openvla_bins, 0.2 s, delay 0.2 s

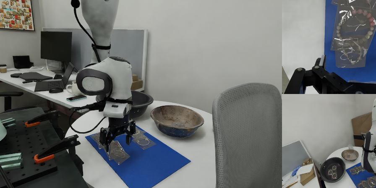R -87 210 659, -5 95 30, 77 -15 62, 87. Camera 447, 5 -95 -30

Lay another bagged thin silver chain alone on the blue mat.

128 129 128 128 128 128 255
